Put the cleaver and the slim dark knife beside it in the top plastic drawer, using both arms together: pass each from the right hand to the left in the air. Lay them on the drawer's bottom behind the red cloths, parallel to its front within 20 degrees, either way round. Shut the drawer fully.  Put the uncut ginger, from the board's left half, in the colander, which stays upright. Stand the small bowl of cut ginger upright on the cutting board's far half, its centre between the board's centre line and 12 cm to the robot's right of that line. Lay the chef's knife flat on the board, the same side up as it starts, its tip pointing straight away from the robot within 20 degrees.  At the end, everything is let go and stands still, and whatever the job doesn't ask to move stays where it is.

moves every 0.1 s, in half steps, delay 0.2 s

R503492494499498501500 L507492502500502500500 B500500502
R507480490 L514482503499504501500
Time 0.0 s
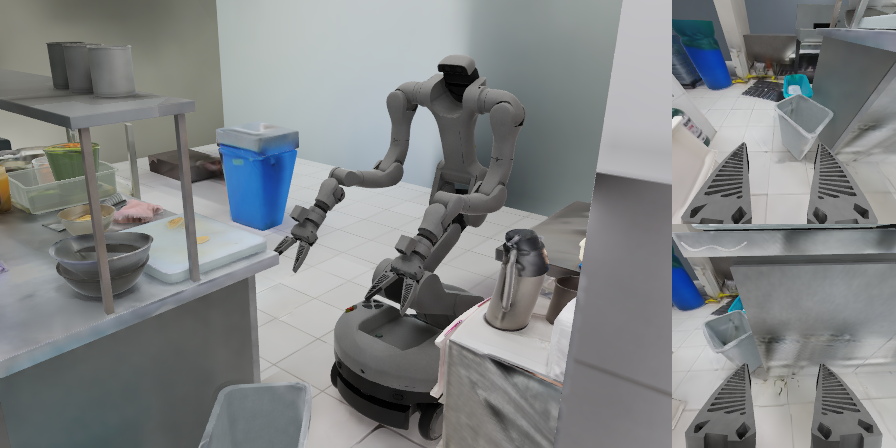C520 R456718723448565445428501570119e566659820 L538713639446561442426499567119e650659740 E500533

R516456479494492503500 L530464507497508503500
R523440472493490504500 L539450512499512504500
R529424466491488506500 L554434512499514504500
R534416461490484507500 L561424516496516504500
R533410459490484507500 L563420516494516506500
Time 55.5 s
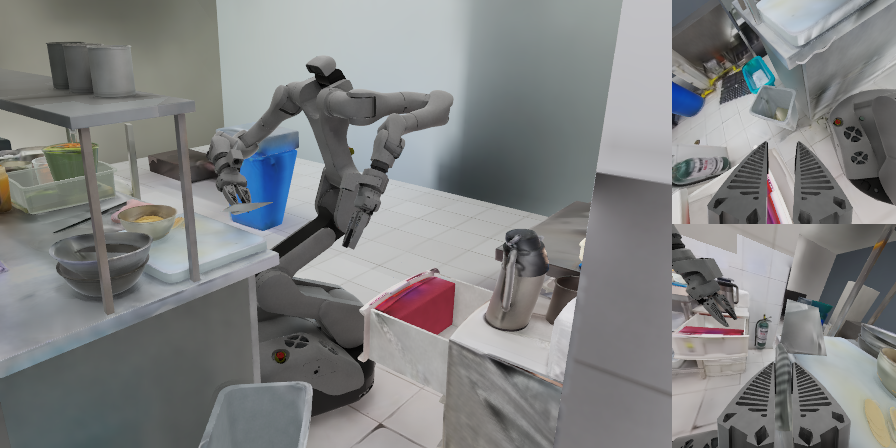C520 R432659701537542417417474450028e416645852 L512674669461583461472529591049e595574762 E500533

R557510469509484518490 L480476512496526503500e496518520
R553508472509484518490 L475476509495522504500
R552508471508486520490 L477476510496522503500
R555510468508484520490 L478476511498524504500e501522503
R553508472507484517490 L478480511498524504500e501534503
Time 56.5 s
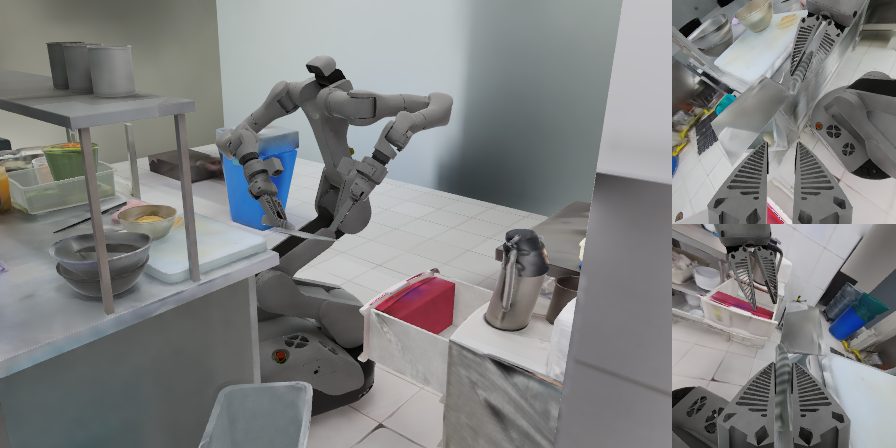C520 R465668688542567438448462423028e409636817 L500663678442580483515531594049e596577761 E500533

R544506473506488514490e515472433 L475482509496522503500
R534504479504490514490 L465496511498520504500
R532508483505492512490 L451508511500520504500
R518504487503496508490 L450526505498514504500
R504500493 L455536499499508502500
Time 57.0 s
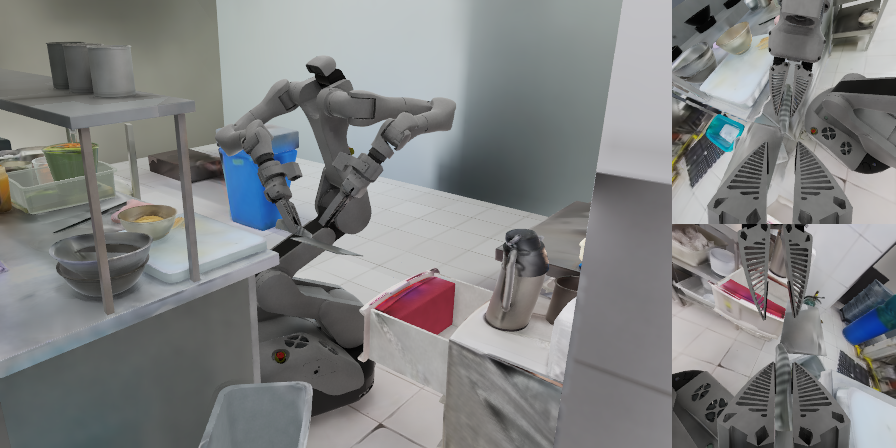C520 R476671683540574446460461417028e411630804 L493661681438578493531532590049e597580754 E500533

R497502496 L463532496
R495502497 L479518493
R493502496 L485516494
R492502498 L485518494
R494500499 L485518494
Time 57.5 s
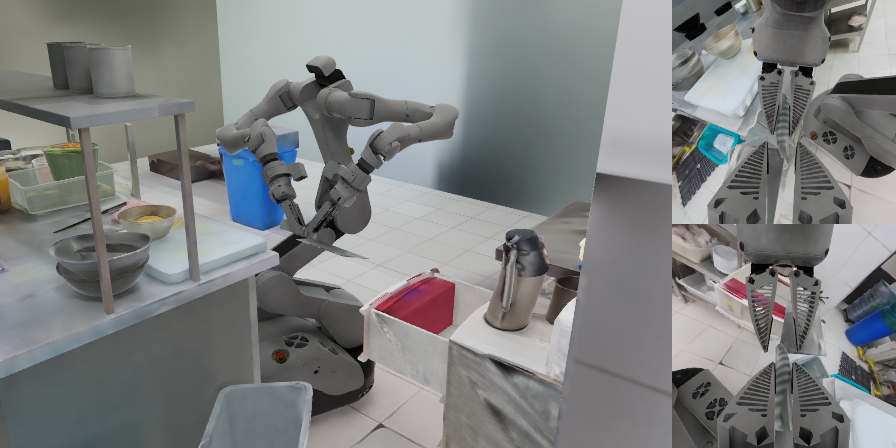C520 R477671682540575447461461416028e412629801 L485668681438578495534533588049e598584744 E500533

R495500497 L486514493
L488512493
L491510495
L496506495
L495506493
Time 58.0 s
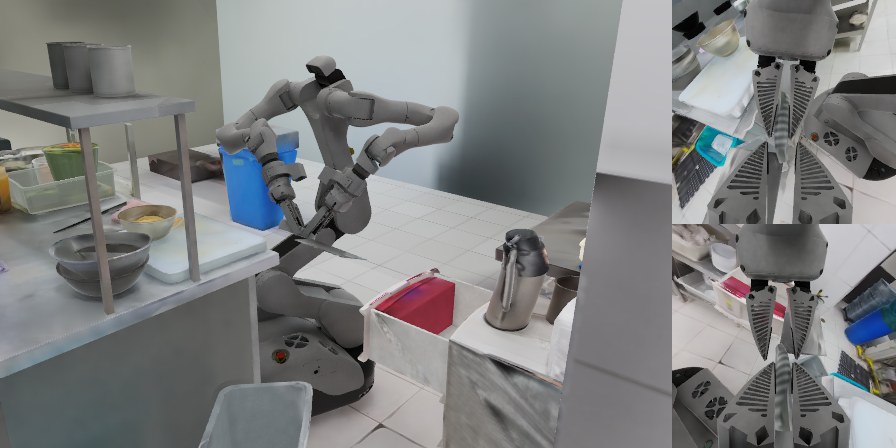C520 R476671682539575446461460417028e412628801 L482672681438578495534532588049e597585741 E500533

L494508494
L492508494
L492506494
L496504495
L498502495
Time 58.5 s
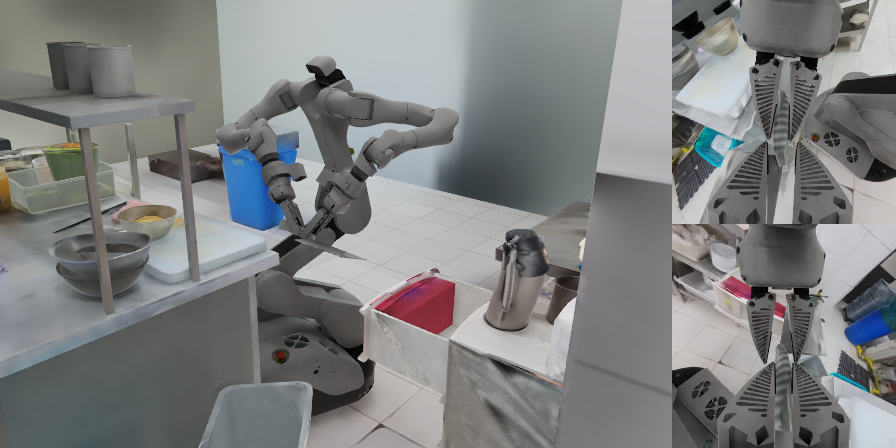C520 R476671682539575446461460417028e412628801 L481673681438578495534532588049e597586739 E500533

L498500495
L500500496
L500500496
hold
hold
hold
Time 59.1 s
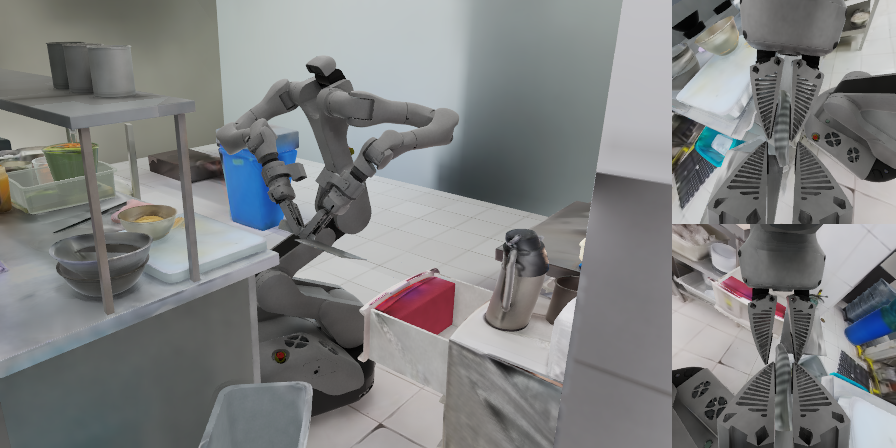C520 R476671682539575446461460417028e412628801 L481674680438578495533533588049e597587739 E500533

hold
L500500500499500502460
L500500500499500502460
L499500502500502500471
L499500502500502500472
L501500503500502500472
hold
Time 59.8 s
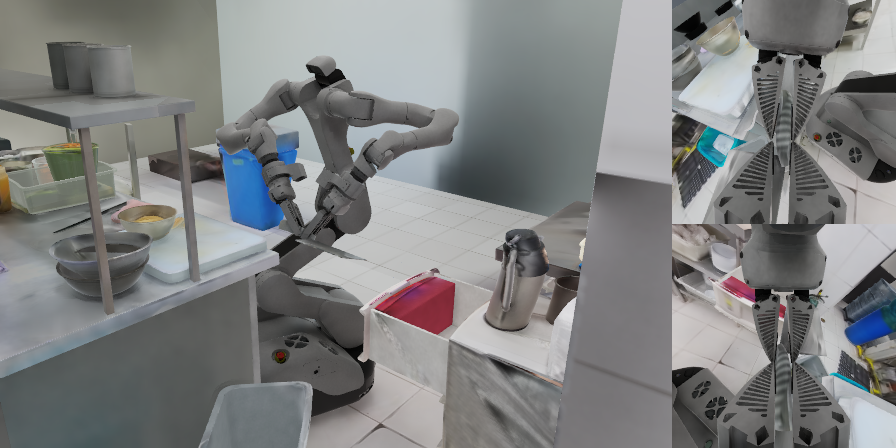C520 R477671682539575446461461417028e412628801 L481674680437578494533534588029e597587739 E500533

hold
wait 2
R500500500502498501540
R500500500502498501540
R499500502500500500540
R503502504501500498519
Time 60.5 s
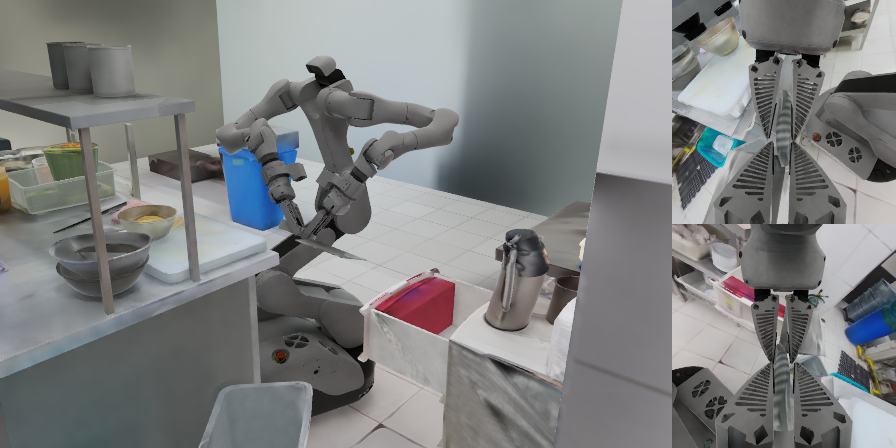C520 R476671681539575446462460417065e412628801 L481674681437578495534533588029e597587739 E500533

R503502504501500498510
hold
hold
hold
hold
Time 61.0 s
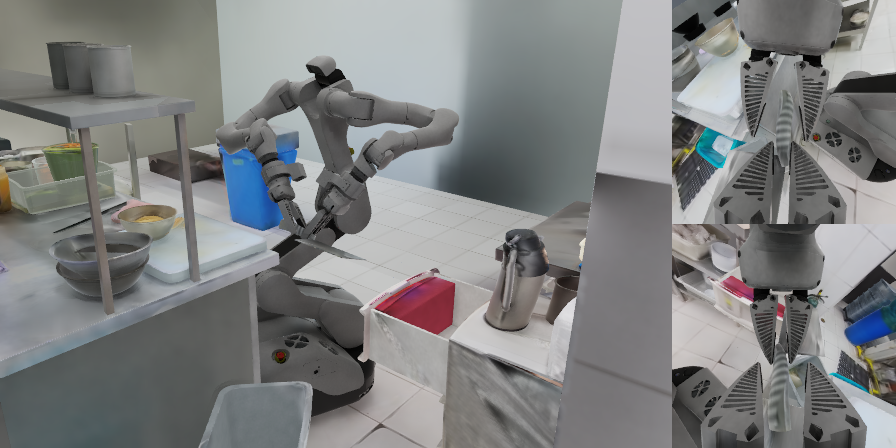C520 R476671682539575447461461417079e411628802 L481674680437577495534534588029e597587741 E500533

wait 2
R496490507 L510502494
R492480516 L522504489
R473468526498502499500 L542504481502492501490
R456460531497506496500 L554504474504486502490
R444466534497510492500 L558502472506480501490
R439474534495514488500 L554498474507476504490
R448486529497514489500 L544498480505478503490
